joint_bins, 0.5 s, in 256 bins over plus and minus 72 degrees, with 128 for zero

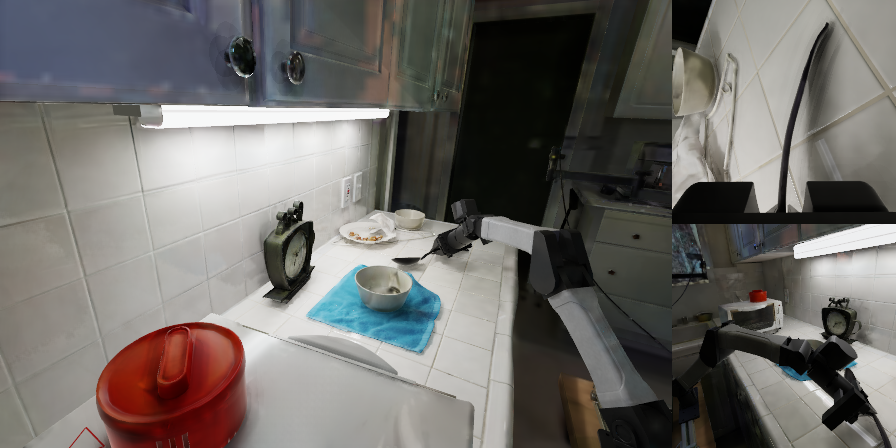R joints -49 143 133 -29 5 76, 458 -485 222, 44 -65 -62, -59 31 -74, 6. Camera 275 560 679, 44 -83 -34, -88 -48 3

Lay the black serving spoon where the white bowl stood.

128 129 129 127 128 128 0
